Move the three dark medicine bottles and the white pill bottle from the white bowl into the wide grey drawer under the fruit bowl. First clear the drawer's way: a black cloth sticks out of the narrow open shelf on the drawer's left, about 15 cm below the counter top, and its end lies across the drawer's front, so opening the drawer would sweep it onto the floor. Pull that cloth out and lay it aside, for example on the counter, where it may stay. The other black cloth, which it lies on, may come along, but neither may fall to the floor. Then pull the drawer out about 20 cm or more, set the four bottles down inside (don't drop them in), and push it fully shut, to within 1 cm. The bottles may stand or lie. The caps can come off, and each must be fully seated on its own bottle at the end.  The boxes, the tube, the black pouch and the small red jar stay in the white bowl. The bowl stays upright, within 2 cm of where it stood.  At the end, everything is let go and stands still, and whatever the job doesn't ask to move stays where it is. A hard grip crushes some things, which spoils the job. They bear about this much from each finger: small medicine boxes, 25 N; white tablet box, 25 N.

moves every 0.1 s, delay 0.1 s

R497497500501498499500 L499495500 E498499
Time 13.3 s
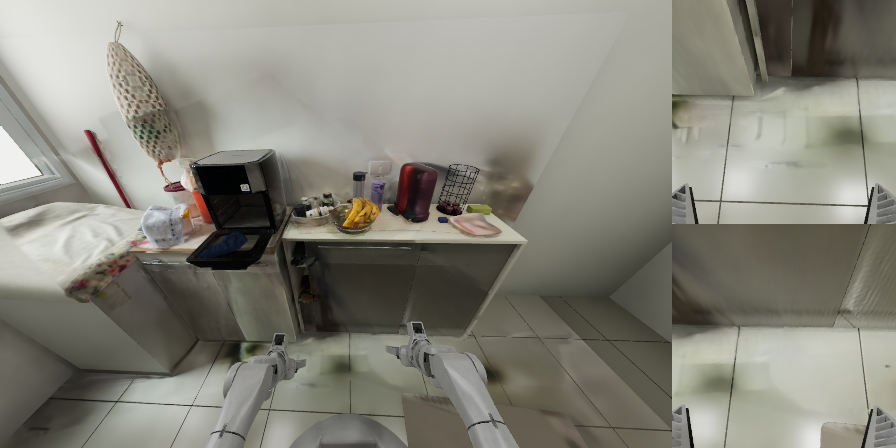C532 R559710347499586551600502498119e549607226 L447717338498589546600502499119e436607225 E500533

R493494500502496497500 L498489502501501500500
R486488500505491494495 L494477504503503499500
R482483499507487491495 L492469504504504499500
R481481498508485489493 L490464504504504499500
R480481498508485489500 L491463503504504498500
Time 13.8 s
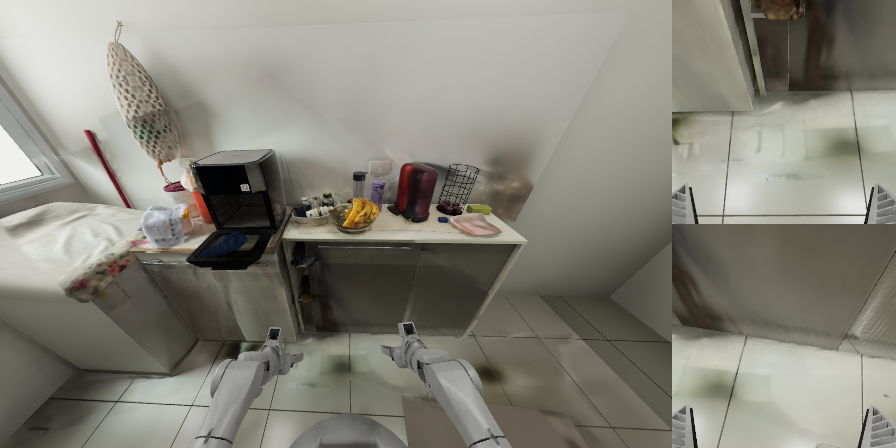C532 R552704347499582557599493513113e552606220 L445707341501587550600502495119e432605222 E500533

R480481498508486490494 L489462504505504499494
R480480498508485490500 L490462503505504499494
R479480498509485489493 L491462503504504499495
R480479499509485489495 L491462504504505499500
R479480499508485490494 L492462505504505498500
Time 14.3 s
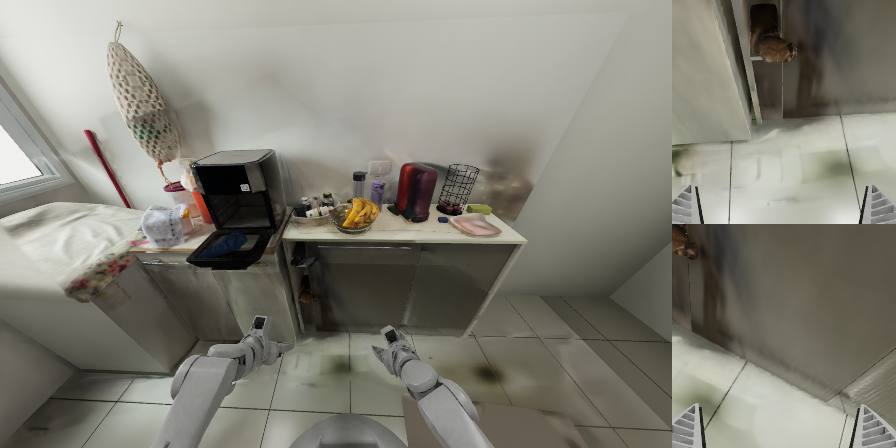C532 R540694347496573568589471535102e560604210 L440687343507582557599500488111e423602216 E500533

R479479500508485489500 L491462504504504499500
R478479500509485489493 L491462504505504499495
R479479501509485490495 L492462504505505498495
R478478501508485490493 L492463504504505499500
R477477501509485490495 L493462504504504499500
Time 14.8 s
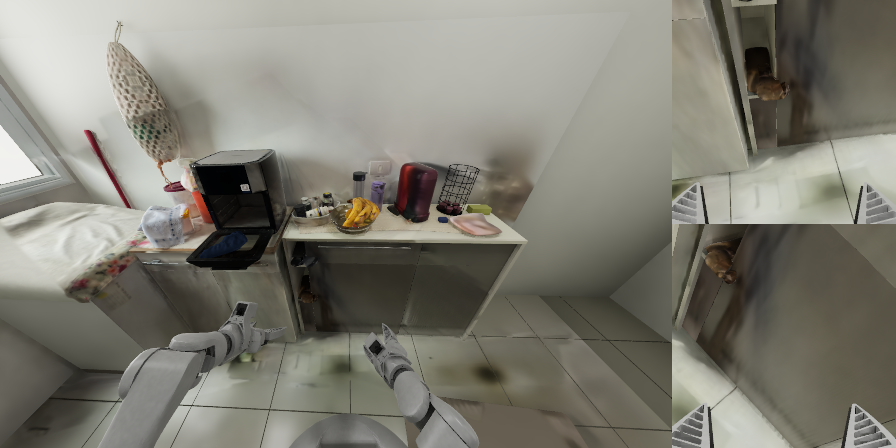C532 R527684345489564576570450552091e571603207 L435667346513577563598499481105e414597213 E500533

R478478502509485490494 L493462505505504498496
R478478502509485489500 L493462505505505499500
R477477503509484489493 L493462504504505499495
R477478502508485490495 L493461505504505499500
R478478503508485490493 L493462505504505499500
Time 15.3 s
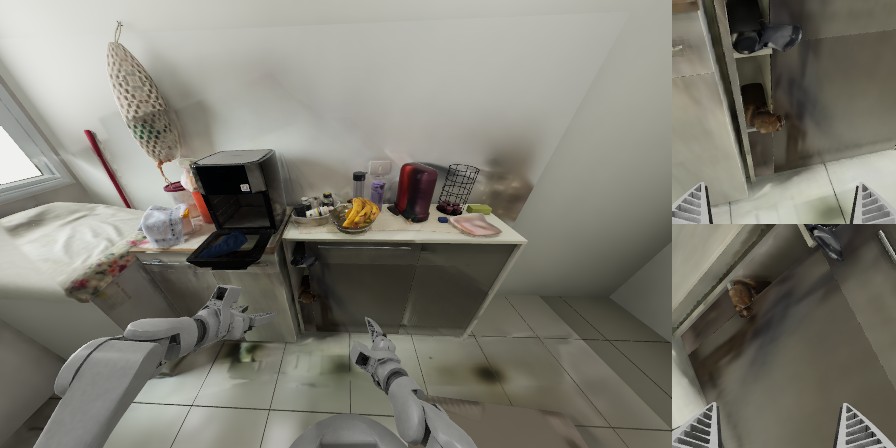C532 R515674345478555581543431558079e581601210 L430648349520571567596498473099e407592212 E500533

R477477503509485490495 L493461506505505499500
R478477503509485490494 L493461506505504498495
R476478502509485490500 L493461506505504498495
R477477503509484489493 L494461507505505499500e482485502
R477477502508484490495 L494461506505505499500e482483502
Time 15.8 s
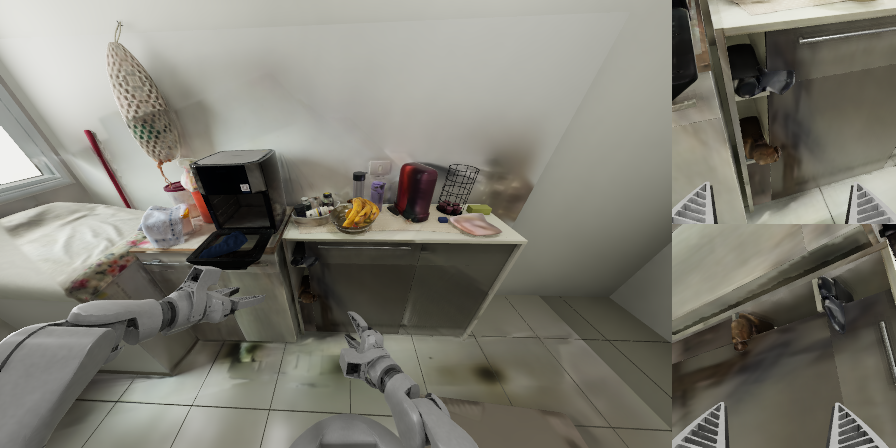C532 R503664344466548581513417555069e590600216 L426628351527565571594498466093e400587212 E500533

R477476503509485490494 L491461506505504500500
R476477502509485490500 L492462506504504499500
R476478502509485490493 L493462506504505499493
R477478502509486491495 L492464506505504499493
R483483502506490493500 L495473505504503499500
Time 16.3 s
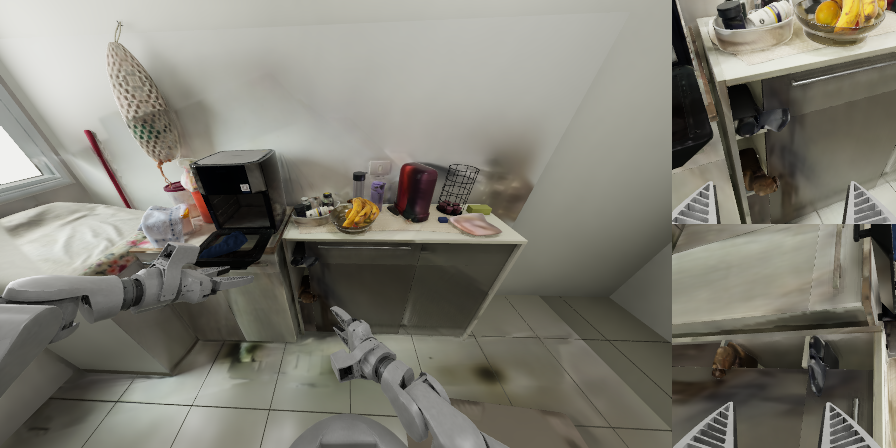C532 R491654344453544576484410541057e596598225 L422608354534558574591499459087e393581214 E500533

R489488502504493495500 L498482504502503499500e491489501
R494493501502496498500 L499490502e493490500
R498498500 L498497501
hold
hold
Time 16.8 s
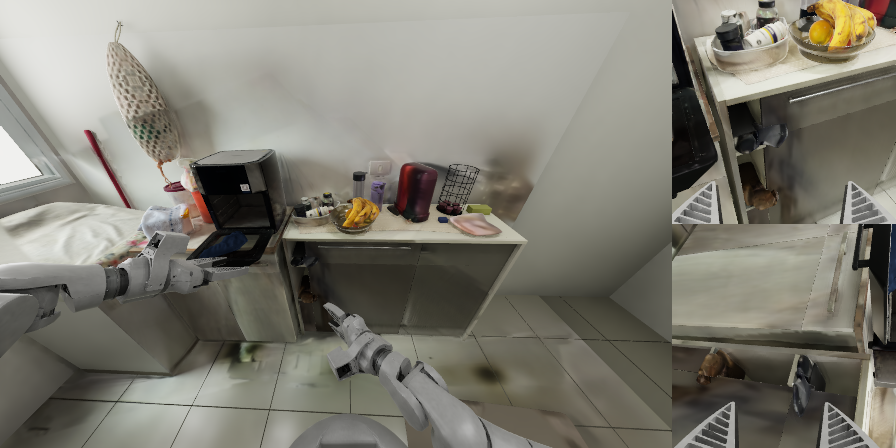C532 R487650344449543574475410535056e598598230 L421602355537556574590500456085e390577215 E500533

hold
B505500501
B510501500
B514501499
B518501499
B520501499
B521502498
B521502498
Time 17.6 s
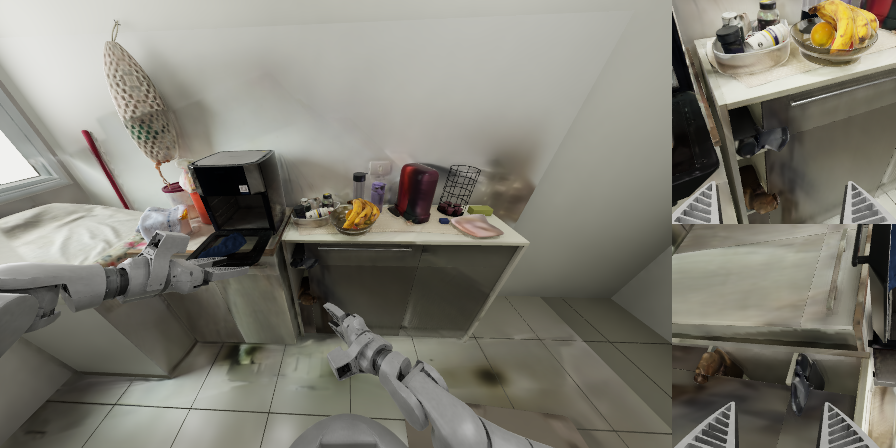C532 R490652347448543574475410535056e601600233 L423604358536556574590500456085e393579218 E500533

B522502498
B522503498
B522503498
B522503498
B521503498
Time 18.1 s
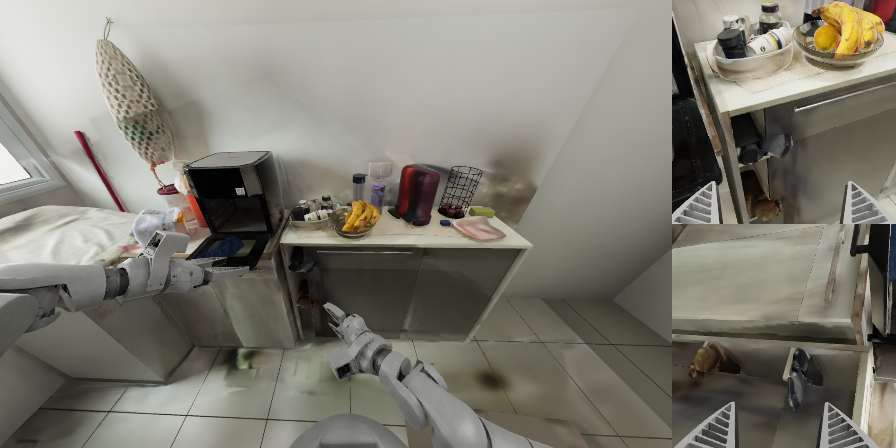C532 R490652348449543575476410536056e601599232 L424603359537556574590500455085e392579219 E500533

B521503498
B521503498
B521503498
B521503498
B522503498
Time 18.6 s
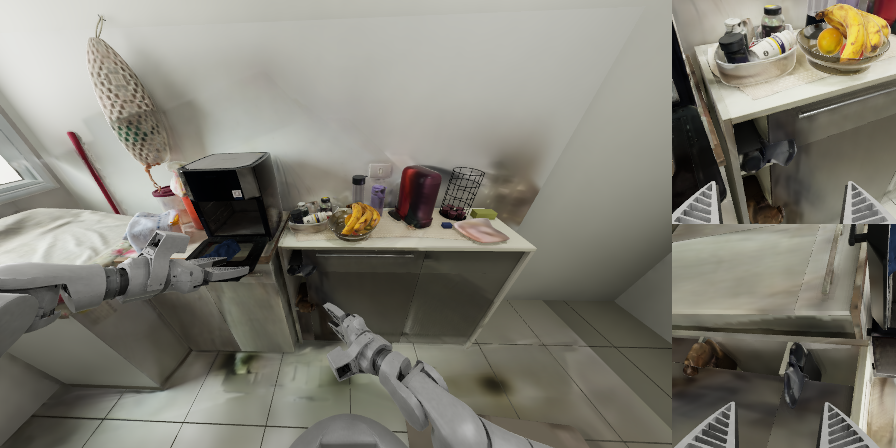C532 R489651349448543574475410535056e602598235 L423603359536556575590500457085e394578219 E500533

B522503498
B522503498
B522503498
B521503498
B521503498
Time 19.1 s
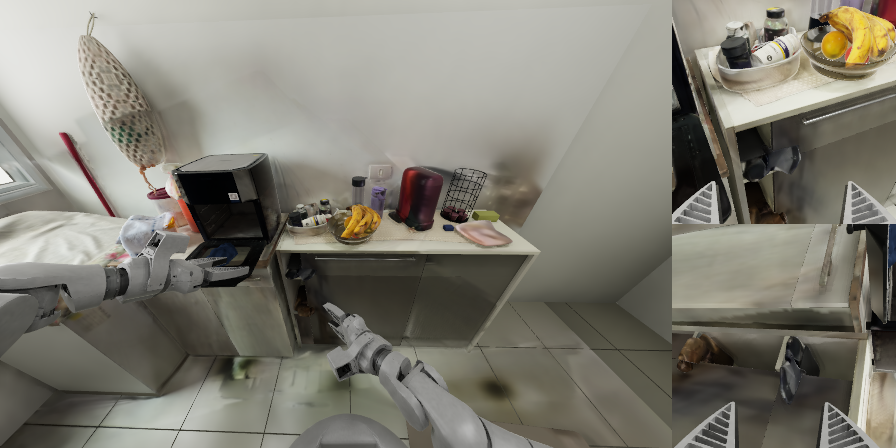C532 R486654349450543575476410536056e596602232 L420606361538556574589500455085e388581221 E500533

B521503498
B521503498
B521503498
B521504498
B522504498
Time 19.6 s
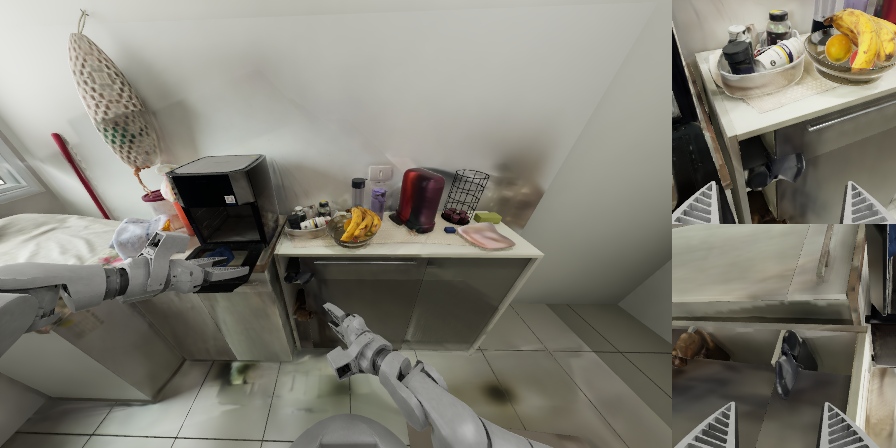C533 R491656350448543574475410535056e603604235 L425608361536556574590500456085e395583220 E500533

B522504498
B522503498
B522503498
B521503498
B521503498
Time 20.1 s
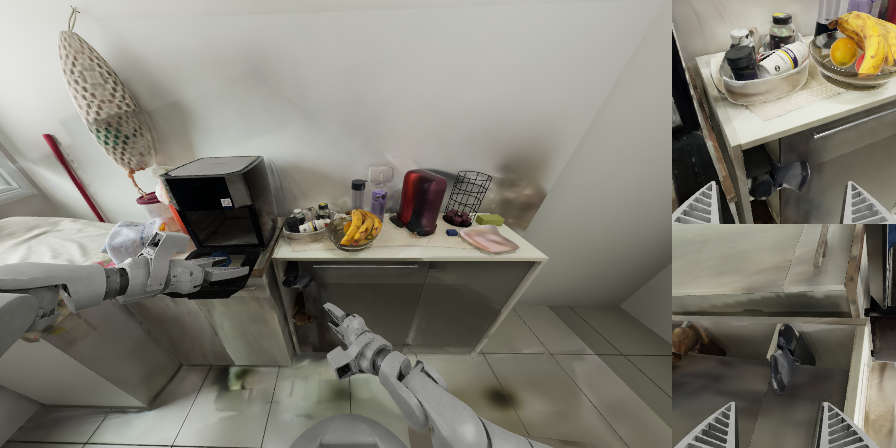C533 R491649350448543574475410535056e603597236 L424601360536556575590500457085e395576220 E500533

B521503498
B521503498
B522503498
B522503498
B522503498
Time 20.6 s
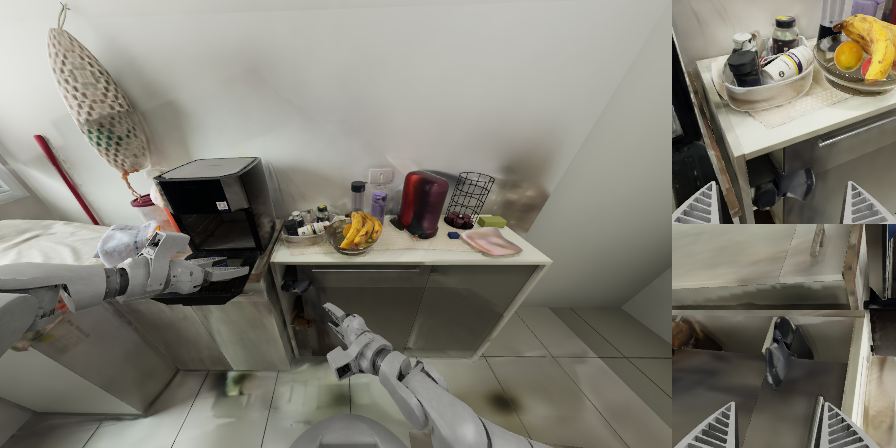C532 R489651344448543574475410535056e600598229 L422602354536556574590500456085e392578214 E500533

B521503498
B521503498
B521503498
B521503498
B521503498
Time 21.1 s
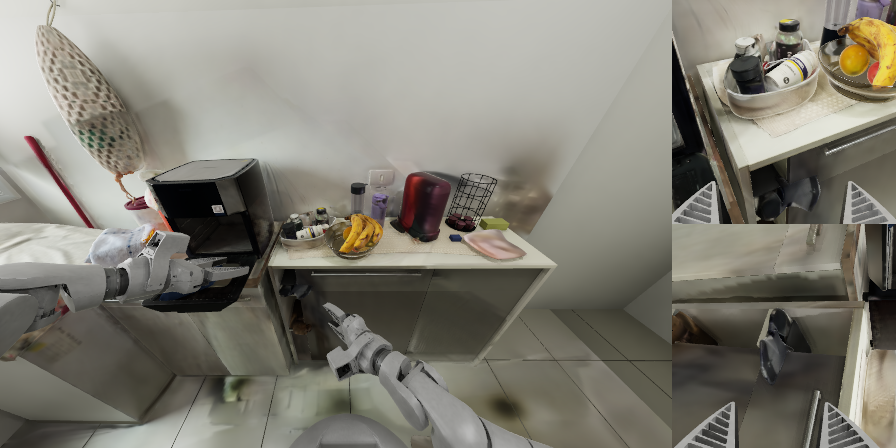C532 R492650348449543574475410535056e603597233 L426601359537556574590500456085e395577219 E500533

B522504498
B522504498
B522504498
B522503498
B521503498
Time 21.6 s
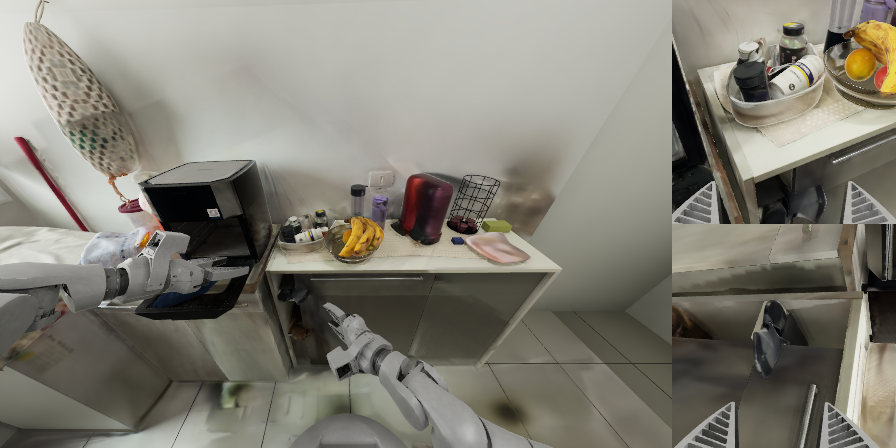C532 R490652348450543575476410536056e599600230 L424604360538556574589500454085e390579221 E500533

B521503498
B521503498
B521503498
B521503498
B521503498
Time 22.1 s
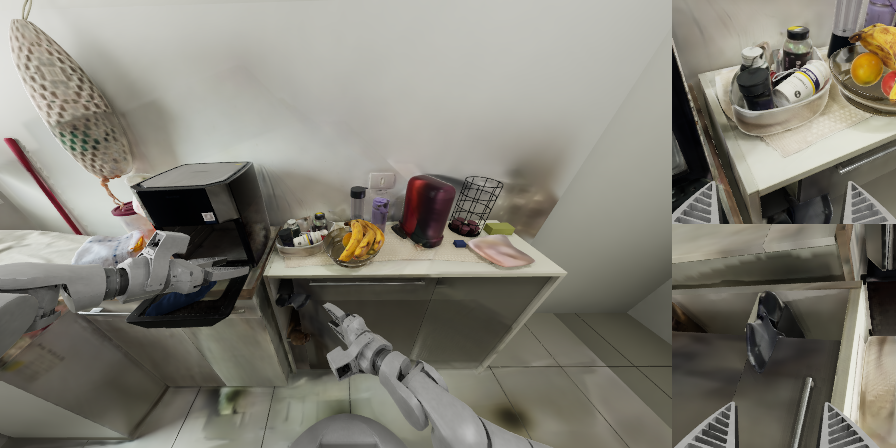C532 R487648353449543574475410535056e598595238 L420600364537556574590500456085e390575224 E500533

B522503498
B522503498
B522503498
B522503498
B521503498
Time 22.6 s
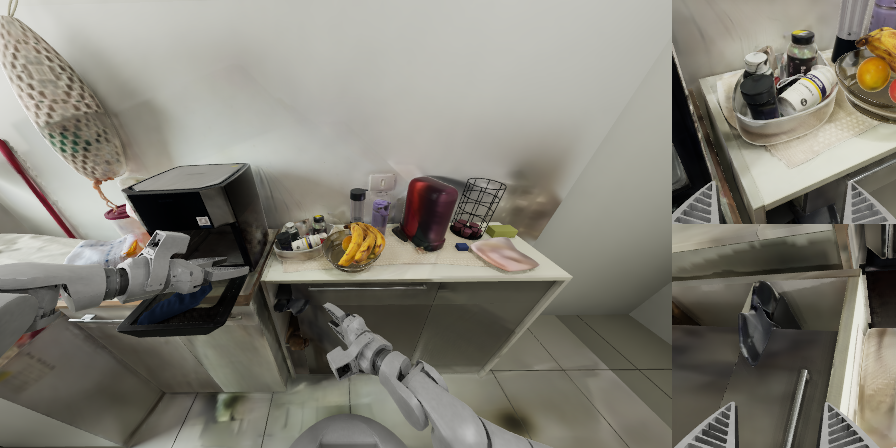C532 R490650348449543574475410535056e601597233 L424602359537556574590500456085e393577219 E500533

B521503498
B516503499
B511503499
B507503499
hold
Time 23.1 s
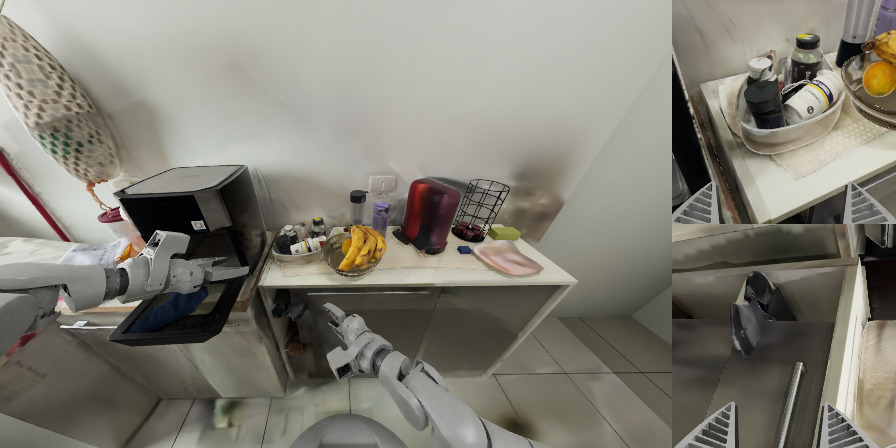C533 R489651347448543574475410535056e601599232 L423603358536556574590500456085e393578217 E500533

hold
hold
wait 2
R499501502e498501501
R497504508502500500500e493504501
R495510515504500500500e486508503
